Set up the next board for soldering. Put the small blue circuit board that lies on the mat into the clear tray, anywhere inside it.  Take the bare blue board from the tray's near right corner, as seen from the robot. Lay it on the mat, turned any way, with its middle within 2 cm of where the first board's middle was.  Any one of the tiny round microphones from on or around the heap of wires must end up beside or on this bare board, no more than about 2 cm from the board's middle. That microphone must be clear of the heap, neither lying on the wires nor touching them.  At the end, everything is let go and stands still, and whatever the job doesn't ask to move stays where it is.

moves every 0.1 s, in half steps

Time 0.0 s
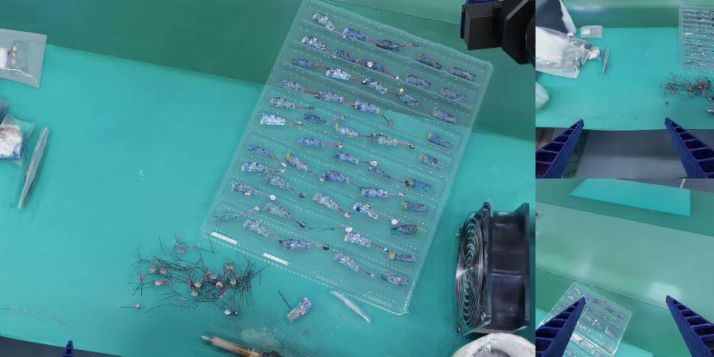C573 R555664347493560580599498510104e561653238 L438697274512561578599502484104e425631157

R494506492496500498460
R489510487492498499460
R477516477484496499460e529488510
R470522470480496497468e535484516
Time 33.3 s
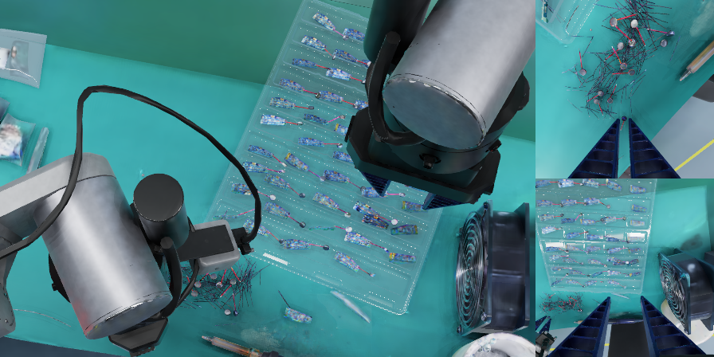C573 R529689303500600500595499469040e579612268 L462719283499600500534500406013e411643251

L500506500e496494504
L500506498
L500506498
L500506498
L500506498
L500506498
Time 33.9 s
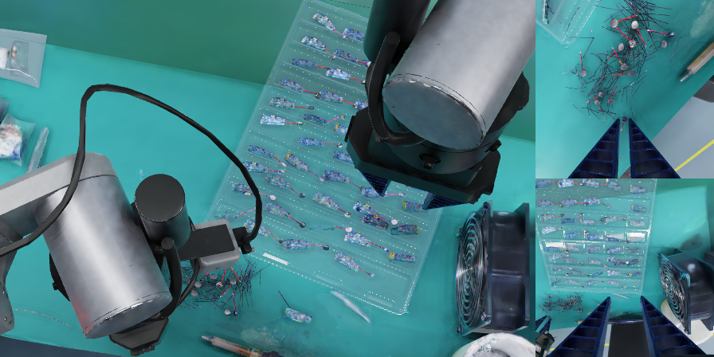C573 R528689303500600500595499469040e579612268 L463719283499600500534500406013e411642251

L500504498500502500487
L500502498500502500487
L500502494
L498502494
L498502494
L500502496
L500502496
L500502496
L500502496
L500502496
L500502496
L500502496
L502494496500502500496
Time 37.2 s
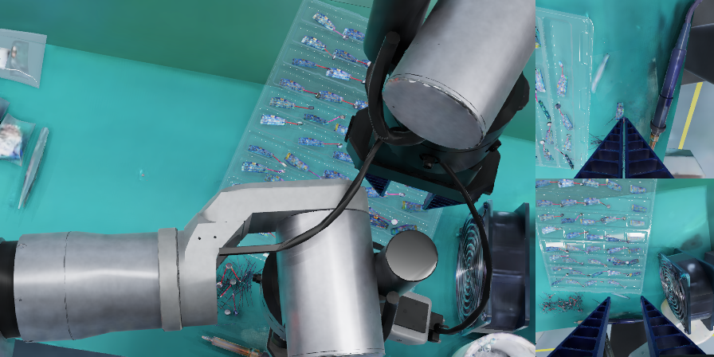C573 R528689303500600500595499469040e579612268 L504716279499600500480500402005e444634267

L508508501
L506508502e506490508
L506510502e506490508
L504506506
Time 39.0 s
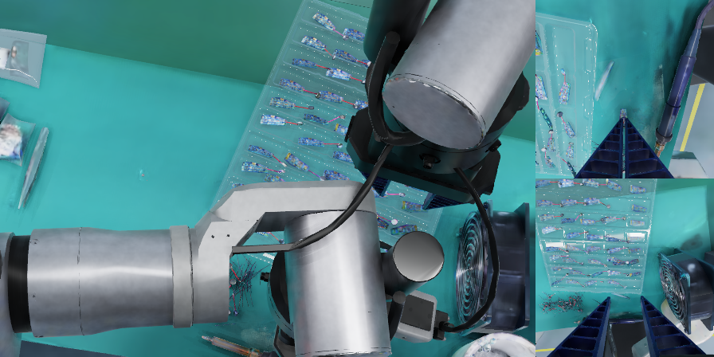C573 R528689303500600500595499469040e579612268 L505718280499600501480500402005e446633268

hold
hold
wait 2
L500496498498500500526
L500492500498500500526
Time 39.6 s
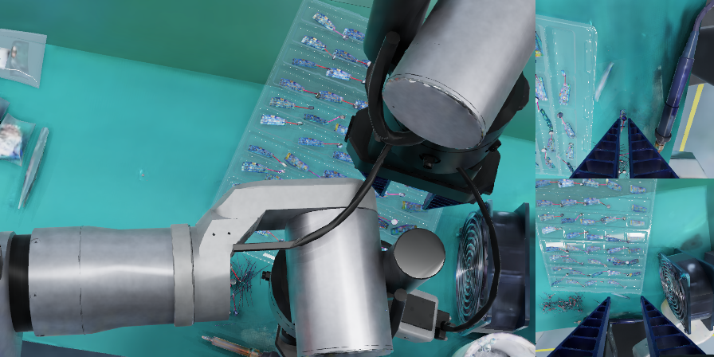C573 R528689303500600500595499469040e579612268 L505718280500600500480500402019e446633268

L496476502500500500518
L492462503
L474448506
L454442507
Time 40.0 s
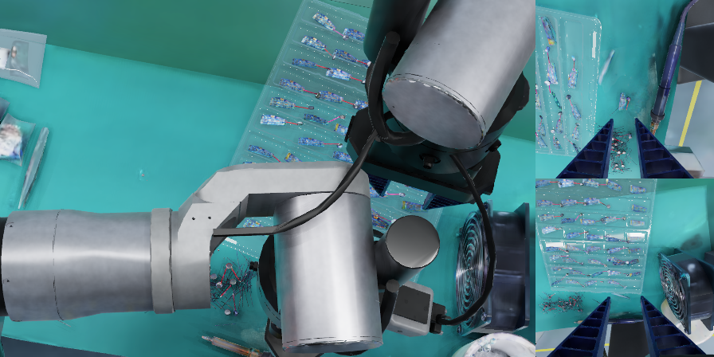C573 R528689303500600500595499469040e579612268 L501710280499600499480499402029e442630271

L442444510
L440448508e435462520
L450460507e447462517
L462470508
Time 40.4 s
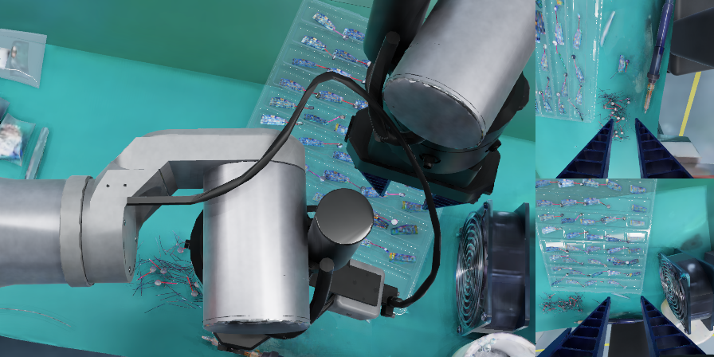C573 R528689303500600500595499469040e579612268 L491700282500600500480500402029e431624274

L480486501
L492494501
hold
hold
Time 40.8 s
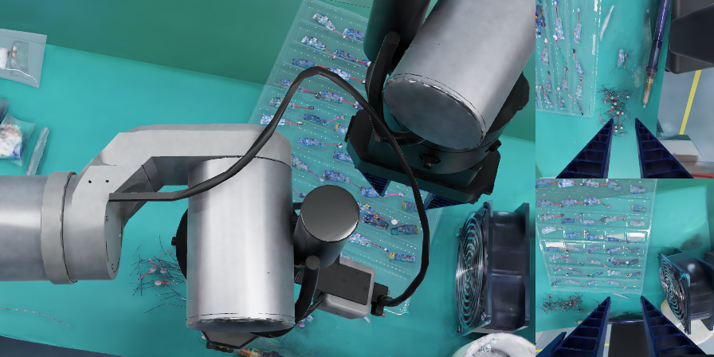C573 R528689303500600500595499469040e579612268 L489699282500600500480500402029e429623274

hold
hold
hold
hold
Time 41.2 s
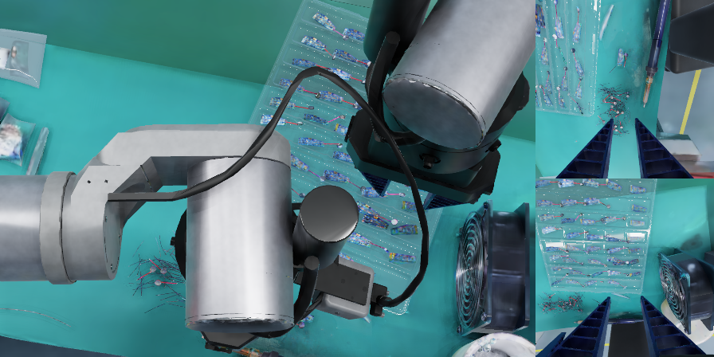C573 R528689303500600500595499469040e579612268 L489699282500600500480500402029e428623274

hold
hold
hold
hold
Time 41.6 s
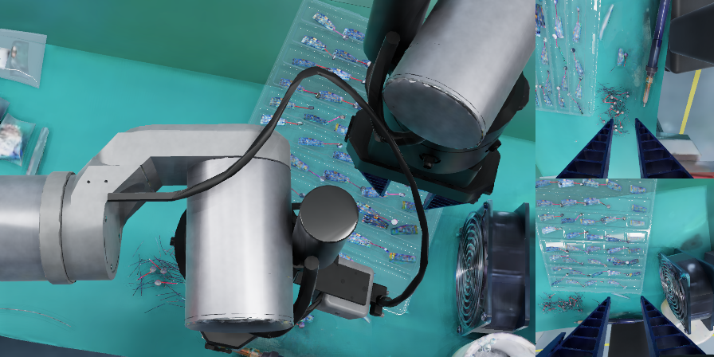C573 R528689303500600500595499469040e579612268 L489699282500600500480500402029e428623274

hold
hold
hold
hold
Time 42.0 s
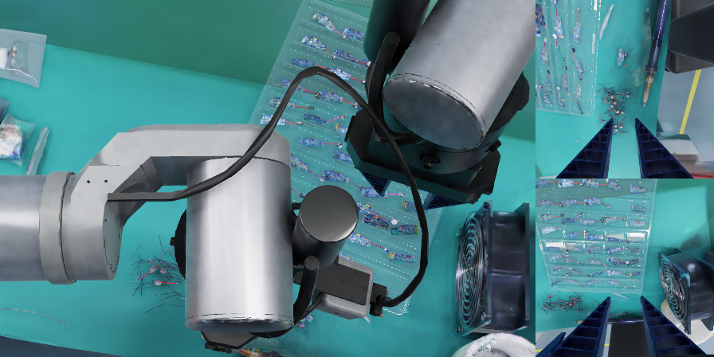C573 R528689303500600500595499469040e579612268 L489699282500600500480500402029e428623274

done
